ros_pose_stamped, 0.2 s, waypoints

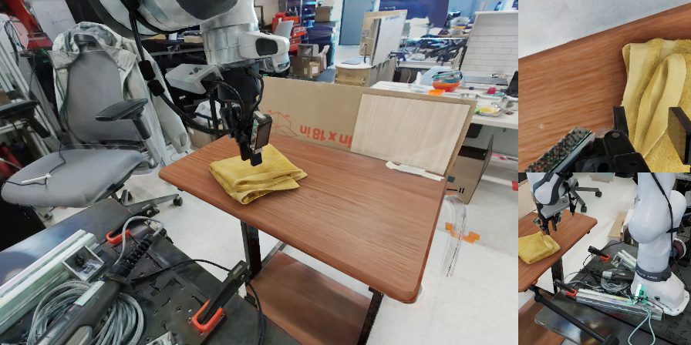R 497 -14 98, -2 -9 -100, 24 97 -10, 34. Camera 196 -318 332, 61 58 -54, 65 -75 -7
pose: {position: {x: 0.4967, y: -0.0135, z: 0.0979}, orientation: {x: -0.119, y: -0.992, z: 0.049, w: 0.007}}
gripper: {position: 0.0339}

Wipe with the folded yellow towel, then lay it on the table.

pose: {position: {x: 0.4849, y: -0.0273, z: 0.0682}, orientation: {x: -0.119, y: -0.991, z: 0.062, w: 0.010}}
gripper: {position: 0.0340}
